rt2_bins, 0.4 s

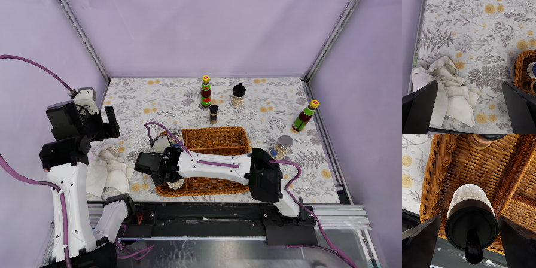R 141 142 108, 46 17 -87, 40 -92 3, 76. L 246 357 277, 81 10 -58, 12 -99 -1, 85. Camera -121 12 855, 50 2 -86, 1 -100 -2

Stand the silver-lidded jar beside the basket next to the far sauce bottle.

0 128 128 131 128 128 128 12 128 128 128 128 128 128 1
